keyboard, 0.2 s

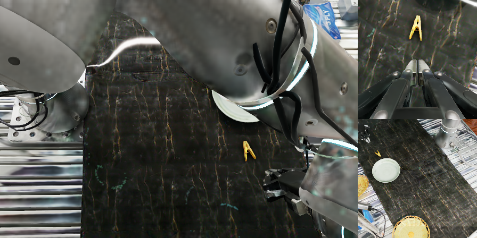R 238 757 138, -16 90 41, 93 0 37, 0. Camera 842, 2 94 35, 100 -2 0

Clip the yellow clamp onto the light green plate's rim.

> a1 f1 w1 z40
